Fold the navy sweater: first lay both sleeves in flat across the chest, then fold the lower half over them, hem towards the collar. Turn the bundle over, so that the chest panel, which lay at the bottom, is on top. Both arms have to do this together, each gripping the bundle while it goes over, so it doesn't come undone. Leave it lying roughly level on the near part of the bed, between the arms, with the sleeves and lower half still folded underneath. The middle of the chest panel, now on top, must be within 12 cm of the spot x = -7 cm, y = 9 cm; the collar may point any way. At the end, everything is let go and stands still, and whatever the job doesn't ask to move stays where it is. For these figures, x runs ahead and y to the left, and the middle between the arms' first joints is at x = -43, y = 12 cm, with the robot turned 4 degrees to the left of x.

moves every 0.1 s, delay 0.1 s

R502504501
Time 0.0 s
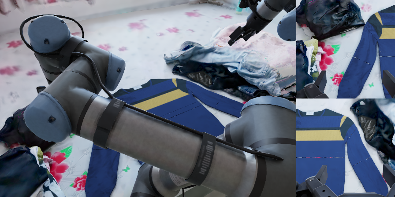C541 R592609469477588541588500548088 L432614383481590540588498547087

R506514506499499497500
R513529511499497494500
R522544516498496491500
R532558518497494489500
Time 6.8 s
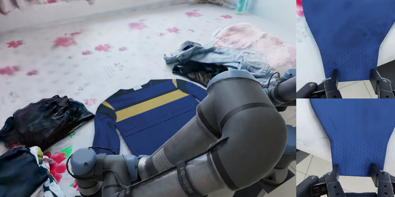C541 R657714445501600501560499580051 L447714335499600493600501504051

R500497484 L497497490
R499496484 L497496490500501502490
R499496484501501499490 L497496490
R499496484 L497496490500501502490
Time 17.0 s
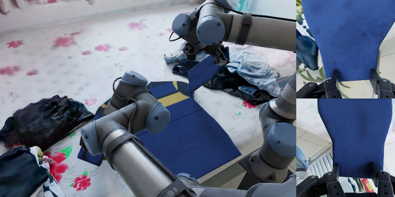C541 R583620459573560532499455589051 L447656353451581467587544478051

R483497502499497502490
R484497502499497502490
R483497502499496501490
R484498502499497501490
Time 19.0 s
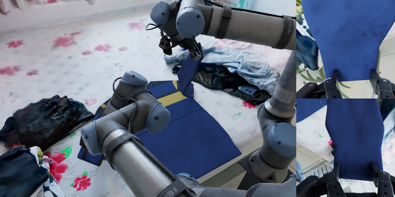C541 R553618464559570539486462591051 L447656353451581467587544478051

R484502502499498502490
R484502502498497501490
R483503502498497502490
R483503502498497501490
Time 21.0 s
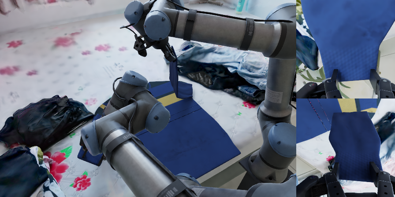C541 R525624468552577537476471593051 L447656353451581467587544478051

R484507501498499500490
R484508502498499500490
R484507502497499499490
R486507502
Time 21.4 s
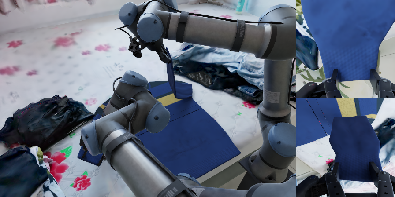C541 R520627469551578536474474593051 L447656353451581467587544478051

R486507501498499499490
R487508501498499500490
R485509501497498500490
R485509501
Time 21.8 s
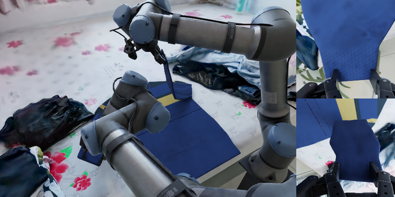C541 R515629470551578535473476593051 L447656353451581467587544478051

R485509501498499500490
R485509501498499500490
R485509502497499499490
R487509502
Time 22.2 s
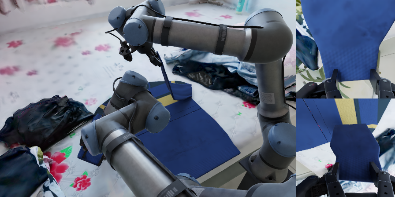C541 R509632470551579534471479593051 L447656353451581467587544478051

R487509501498499499490
R488510501498499500490
R486511501497499500490
R486511501
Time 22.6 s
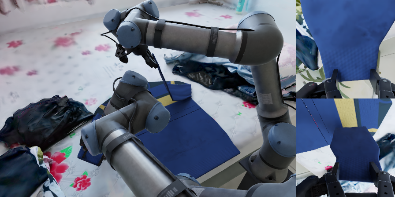C541 R505636471551580532470482594051 L447656353451581467587544478051

R486511501497499500490
R487511501
R487511501497499500490
R488510501
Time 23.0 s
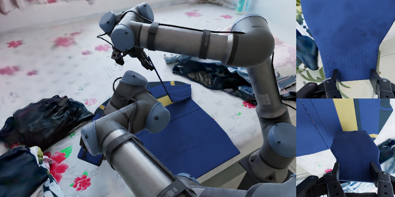C541 R500639472551581530469484594051 L447656353451581467587544478051

R487511501497499500490
R488511501
R487513501497499500490
R488512501497500501490
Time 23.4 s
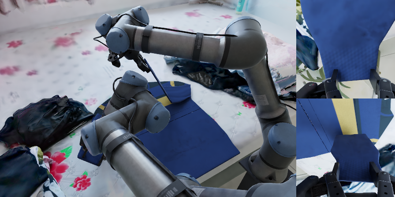C541 R496643472551581529468487594051 L447656353451581467587544478051

R488513501496499501490
R488512501497500501490
R488513501497499500490
R488512501
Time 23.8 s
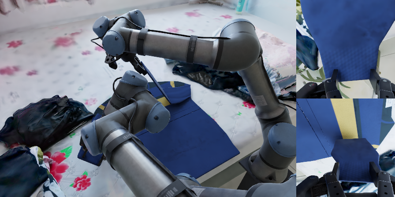C541 R491647473550583526468490594051 L447656353451581467587544478051

R490512501497499501490
R489513500496500502490
R489514501496500503490
R489515500496500503490
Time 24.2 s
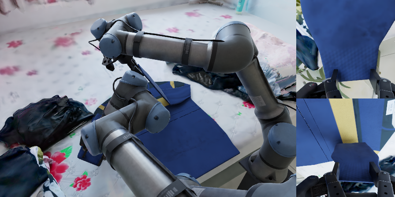C541 R488651474548585523467493594051 L447656353451581467587544478051

R489514501496499503490
R490515501496499502490
R490514501496499502490
R491512500497500502490
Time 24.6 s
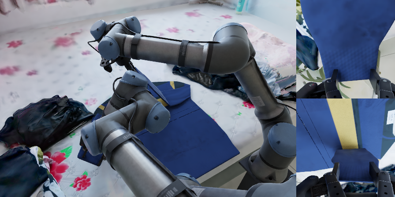C541 R484656474545587520467496594051 L447656353451581467587544478051

R491513500495500508490
R490514500493500513490
R493511500493500512490
R492508498494500511490
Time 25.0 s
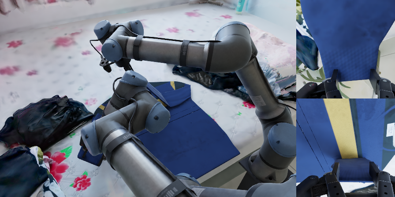C541 R480661475533593513467499594051 L447656353451581467587543478051

R490509496496500510490
R489511495495500512490
R489511495497500508490
R491512495498500505490
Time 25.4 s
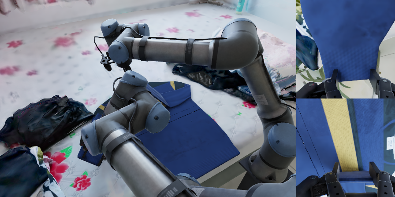C541 R477665474523597509467499594051 L447656353451581467587543478051

R490512495
R490514495499500502490
R490515495
R490515495499500502490
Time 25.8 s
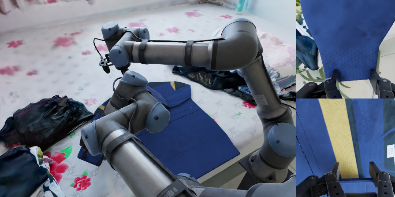C541 R473668472519598508467499594051 L447656353451581467587543478051

R490514495
R491514496499500502490
R492515496
R492516496499499502490
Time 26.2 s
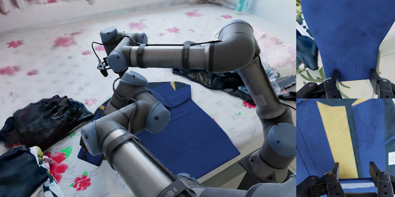C541 R469673471517598507467499594051 L447656353451581467587543478051

R493516497
R493517496499500501490
R493517497
R493516496499500501490
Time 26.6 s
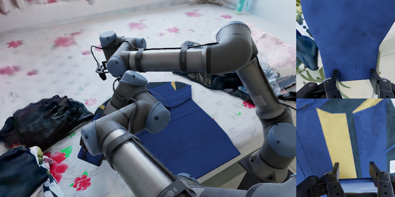C541 R467678470515599507467499594051 L447656353451581467587543478051

R493516497499500501490
R494516497499500502490
R494517497499500502490
R494517497499500502490
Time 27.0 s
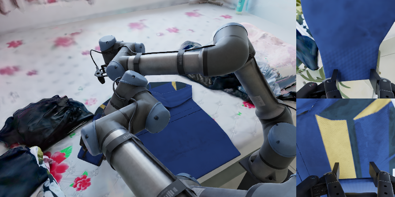C541 R464683469513599506467499594051 L447656353451581467587544478051

R494518497499500502490
R494518497499500502490
R495517497
R496517497499499501490
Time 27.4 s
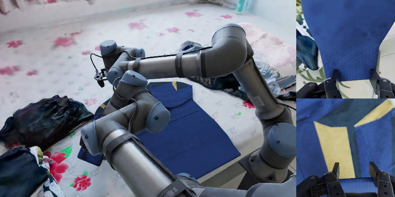C541 R462689469510599505467499594051 L447656353451581467587544478051

R497517497
R497518498499500501490
R497518498499500501490
R497519498
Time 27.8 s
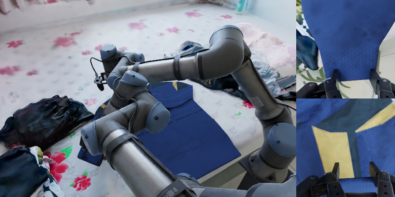C541 R460694468508600504467499594051 L447656353451581467587543478051

R497518498499500501490
R497517498
R498517498499500502490
R499518499
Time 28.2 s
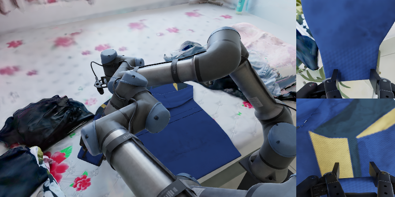C541 R459700467506600503467499594051 L447656353451581467587544478051

R499519499
R499519499
R499519499499500501490
R499518499
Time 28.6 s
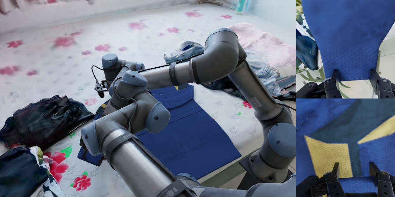C541 R458706467505600503467499594051 L447656353451581467587544478051

R500517499
R501515499
R501513499
R501509500
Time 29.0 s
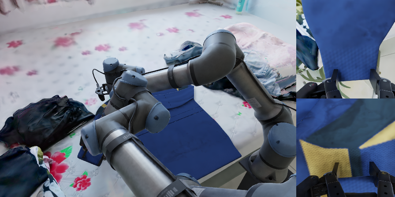C541 R457711467504600502467499594051 L447656353451581467587544478051

R501506500
R501504500500500500520
R501503500500500500520
R501502499500500500520
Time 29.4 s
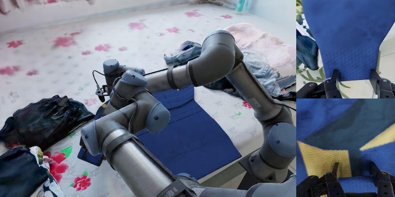C541 R457712467504600502467499594054 L447656353451581467587544478051

R501502500500500500513
R501502500
hold
hold
